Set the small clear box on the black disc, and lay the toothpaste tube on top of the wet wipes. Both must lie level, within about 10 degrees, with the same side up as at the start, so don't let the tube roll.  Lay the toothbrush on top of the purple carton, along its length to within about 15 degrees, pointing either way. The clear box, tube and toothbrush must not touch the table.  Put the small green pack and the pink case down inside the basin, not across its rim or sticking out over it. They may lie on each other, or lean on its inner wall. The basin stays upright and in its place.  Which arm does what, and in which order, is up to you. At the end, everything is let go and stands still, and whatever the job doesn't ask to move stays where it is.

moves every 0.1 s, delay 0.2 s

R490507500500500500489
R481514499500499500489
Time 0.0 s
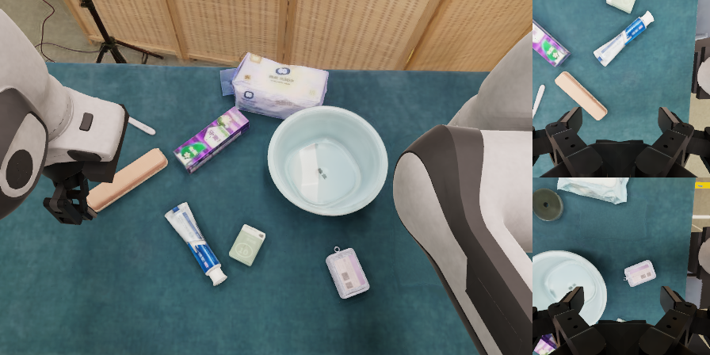C567 R559640300501600497498497400085e557553184 L437640304499600498493498400085e432553187

R469522499500495500492
R460529499500491500500
R456533499500486501500
R455535499501482501500
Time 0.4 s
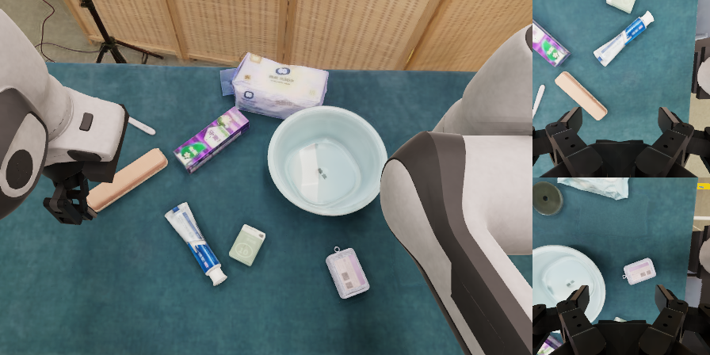C567 R555642300502600497502497400074e557552185 L437640304499600498493498400085e432553187

R456535499501479501500
R458534498500477502500
R458534498500476502500
R459534499500476502500
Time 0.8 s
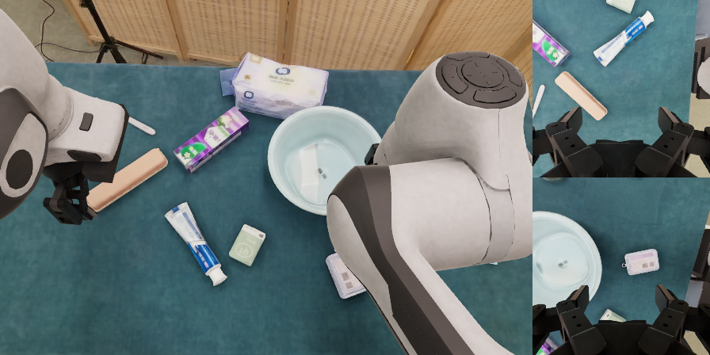C567 R542651300503600498519498402074e559551188 L437640304499600498493498400085e432553187

R458534499500475502500
R458535498500475502500
R458535498500475502500
R458536498499476502500
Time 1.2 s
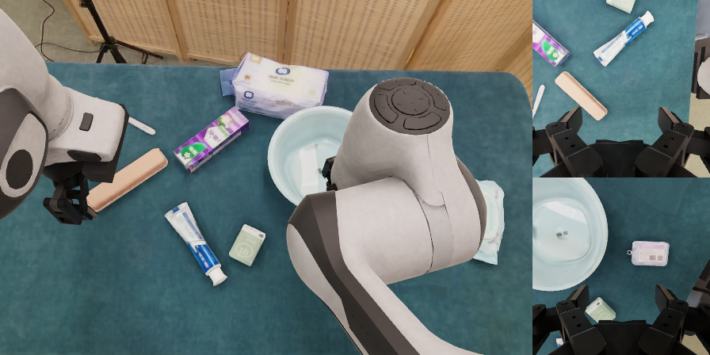C567 R531659300502600500542499409074e561549195 L437640304499600498493498400085e432553187

R458536498499476501500
R458536498499476501500
R458536498499475502500
R458535499499475502500
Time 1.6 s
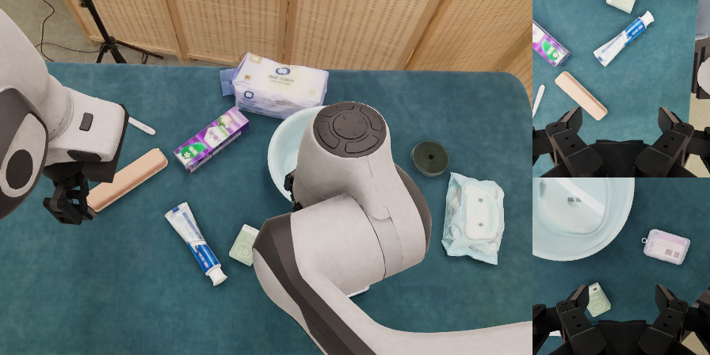C567 R519668299502600501563499422074e559546204 L437640304499600498493498400085e432553187

R457535500499475502500
R457535501498476502500
R468527502498483501500
R471526502498486501500
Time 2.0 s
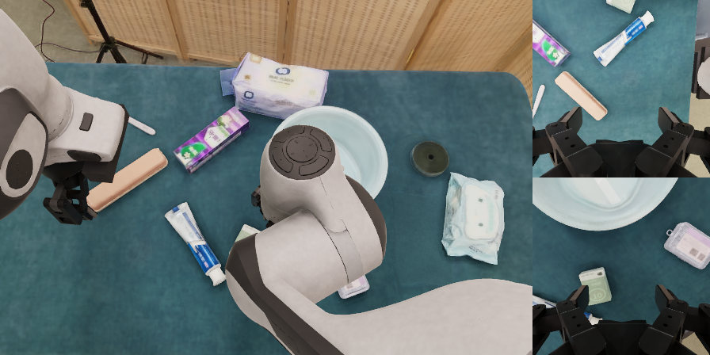C567 R508677298501600501580500440074e555545215 L437640304499600498493498400085e432553187

R473524503499488501500
R474523503500489501500
R480518502500491500500
R483517502500494500500
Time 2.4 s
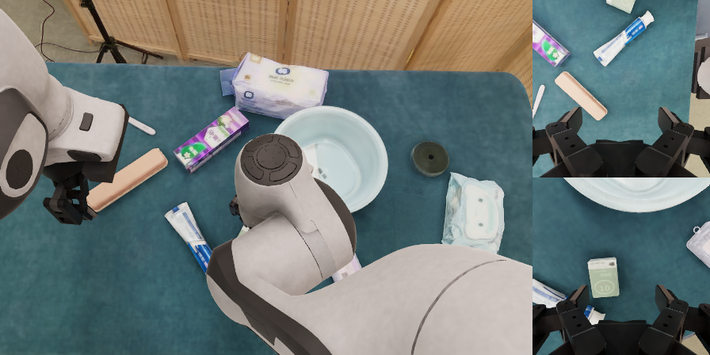C567 R500683298500600500587500451074e551545224 L437640304499600498493498400085e432553187

R486516502500496500500
R487515502
R488515501
R488514501
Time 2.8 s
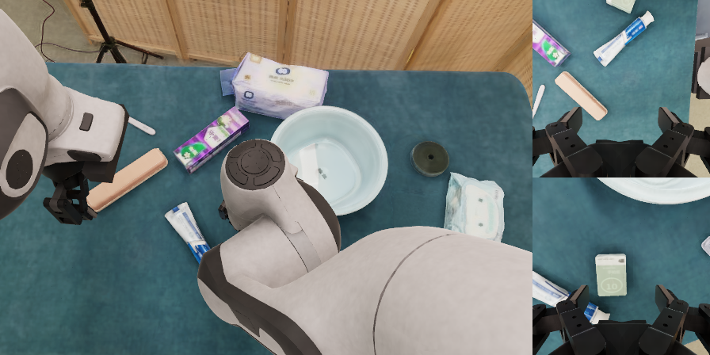C567 R496687298500600500590500456074e548546229 L437640304499600498493498400085e432553187

R488513500
R488513500
R488512500
R490510500
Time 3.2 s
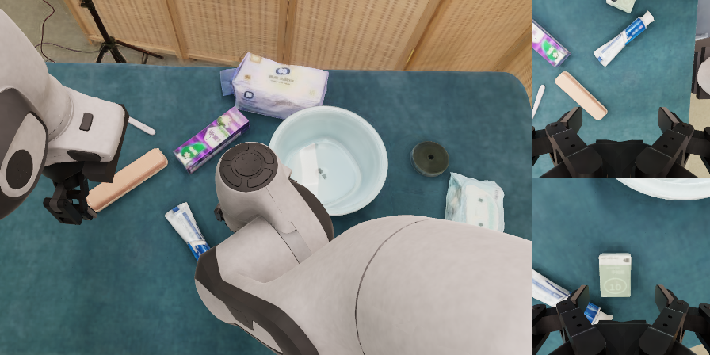C567 R494690298500600500590500457074e546547232 L437640304499600498493498400085e432553187

R492508500
R494506500
R495505500
R496504500
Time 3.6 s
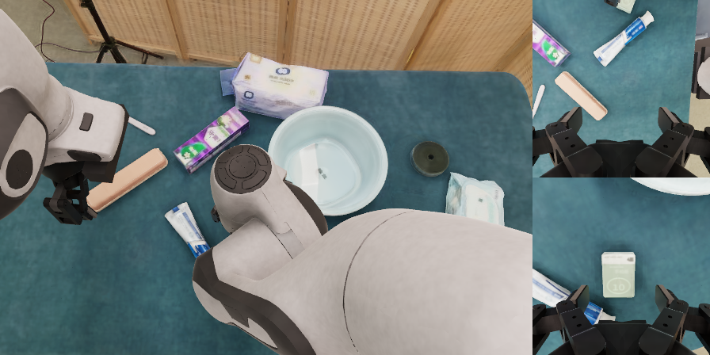C567 R492691298500600500590500457074e545548235 L437640304499600498493498400085e432553187

R497503500
R498502500
hold
hold
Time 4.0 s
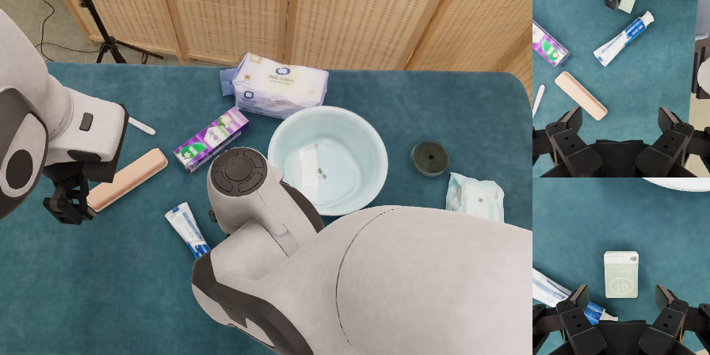C567 R491692298500600500590500457074e544548236 L437640304499600498493498400085e432553187

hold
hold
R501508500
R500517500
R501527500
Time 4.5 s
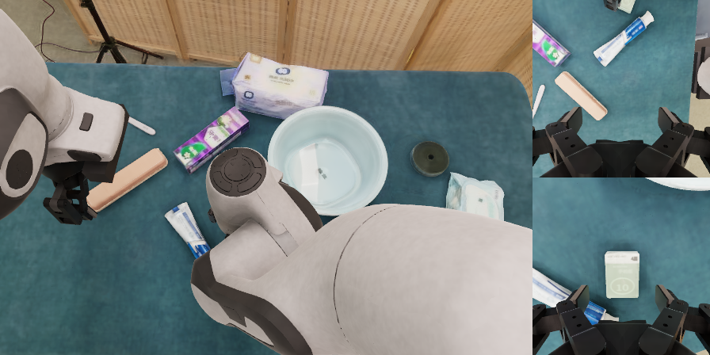C567 R491693298500600500590500457074e543548237 L437640304499600498493498400085e432553187

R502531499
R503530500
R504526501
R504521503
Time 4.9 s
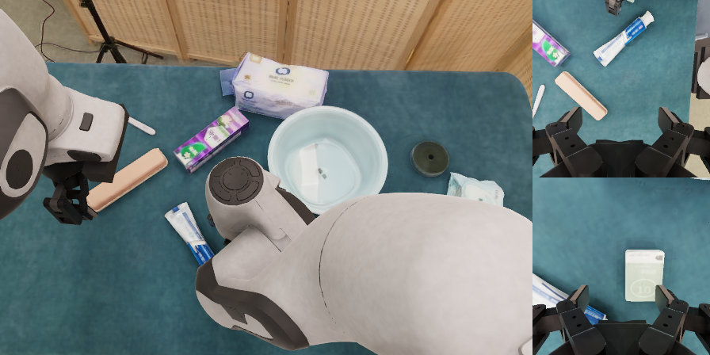C567 R490699298500600501590500457074e541550242 L437640304499600498493498400085e432553187

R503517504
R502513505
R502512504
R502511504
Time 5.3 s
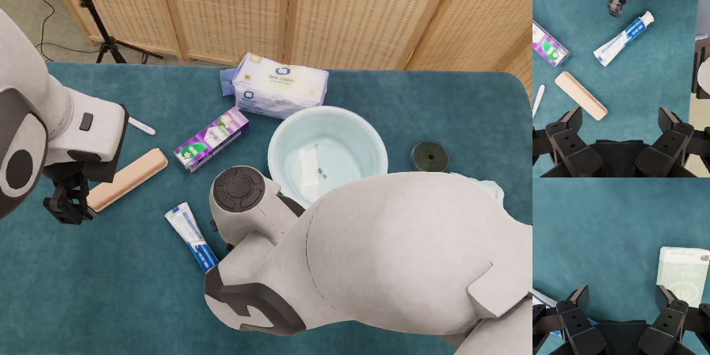C567 R491705297500600500590500457074e539553247 L437640304499600498493498400085e432553187

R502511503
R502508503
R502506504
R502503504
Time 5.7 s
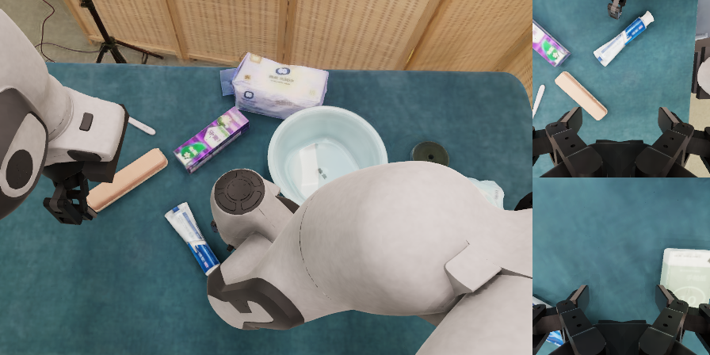C567 R490708297500600500590500457074e538554250 L437640304499600498493498400085e432553187

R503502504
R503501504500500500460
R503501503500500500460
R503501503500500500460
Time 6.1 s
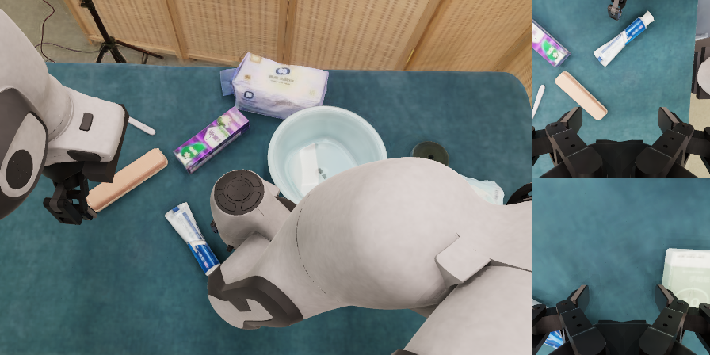C567 R490709297500600500590500457073e537555251 L437640304499600498493498400085e432553187

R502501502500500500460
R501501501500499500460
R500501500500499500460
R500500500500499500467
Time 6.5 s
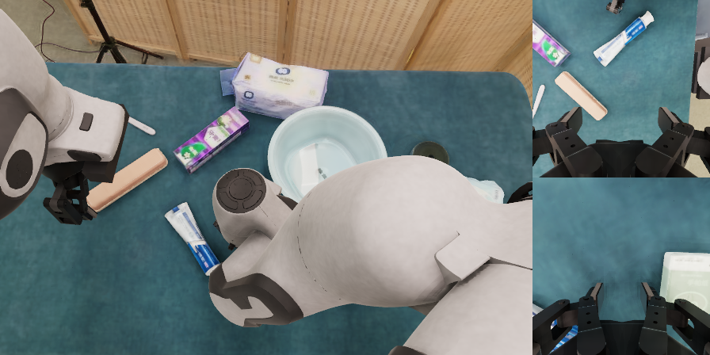C567 R491709298500600500590500456037e537555251 L437640304499600498493498400085e432553187

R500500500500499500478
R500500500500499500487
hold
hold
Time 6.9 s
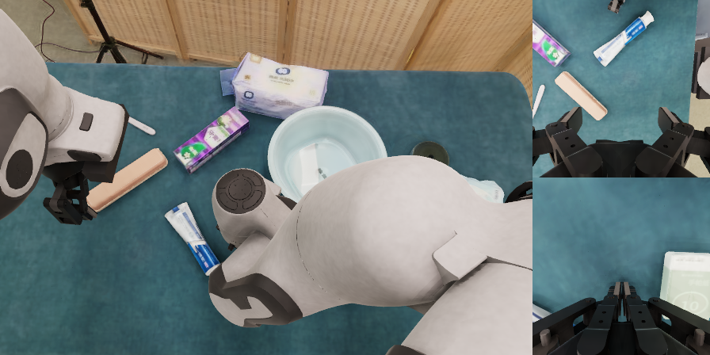C567 R491709298500600500590500457002e537555252 L437640304499600498493498400085e432553187

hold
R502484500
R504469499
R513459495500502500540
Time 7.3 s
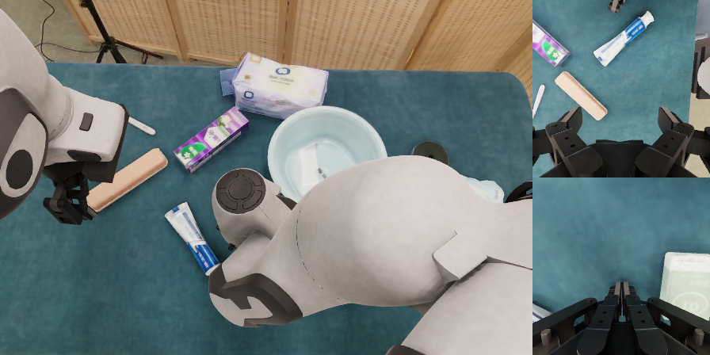C567 R491709298500600500590500457001e537555251 L437640304499600498493498400085e432553187

R524453489500503499540
R533457483499504499540
R537465479499504498540
R536473478499503499540
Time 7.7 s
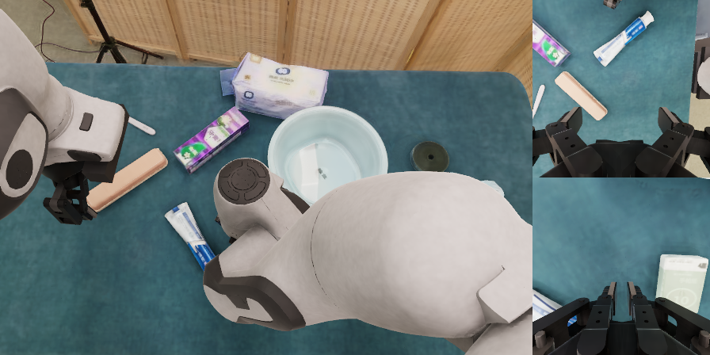C567 R492701300499600501590501457018e540551245 L437640304499600498493498400085e432553187

R528481481499503499540
R525487483499502499533
R522490484499502499524
R521493485499502499515
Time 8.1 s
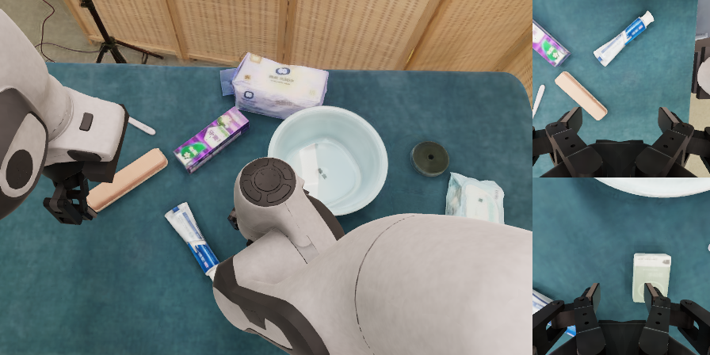C567 R499695297499600501589502455054e546547235 L437640304499600498493498400085e432553187

R520493487498502499506
R519493488
R519493489
R519494489
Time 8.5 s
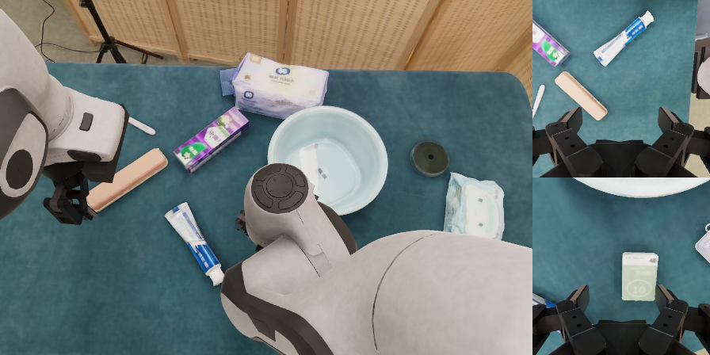C567 R503694295499600501589501454074e548547231 L437640304499600498493498400085e432553187

R517494489
R514494490
R512494491
R510495492
